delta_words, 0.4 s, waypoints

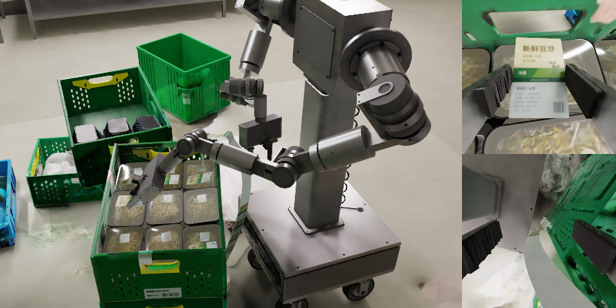R 113 1135 1613, 3 99 -12, -83 -4 -56, 76. L -336 1125 1374, -65 76 6, 4 -4 100, 53. Camera 1905, 0 56 83, 100 0 0

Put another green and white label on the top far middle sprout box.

R right 2 down 112 away 25 tipaway 8 ccw 3 tipleft 6 close 1 L left 7 down 1 near 3 ccw 2 tipright 1 close 6
